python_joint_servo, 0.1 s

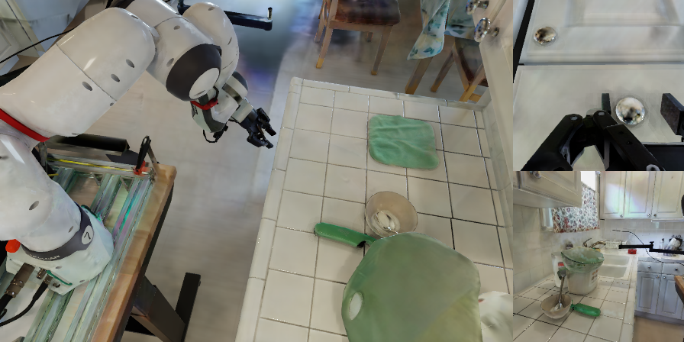R joints 50 70 18 -89 -99 131 144, 358 541 -123, 66 -3 -75, 4 100 0, 54. Camera 427 -226 831, -9 55 -83, 99 16 0
arm.servo_j([0.871, 1.213, 0.311, -1.556, -1.726, 2.279, 2.518])
arm.gripper.move(0.054)

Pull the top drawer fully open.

arm.servo_j([0.877, 1.217, 0.308, -1.548, -1.726, 2.282, 2.513])
